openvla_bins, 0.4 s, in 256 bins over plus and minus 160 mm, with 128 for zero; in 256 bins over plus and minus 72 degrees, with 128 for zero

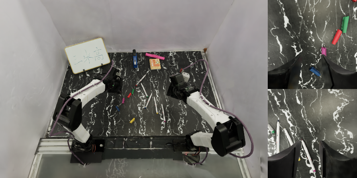R 245 27 950, 10 -13 99, 95 31 -5, 38. L -110 14 1014, 18 4 98, 98 8 -19, 38. Camera 954, -3 -51 -86

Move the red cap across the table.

143 172 117 81 127 144 111 175 119 150 97 126 160 110
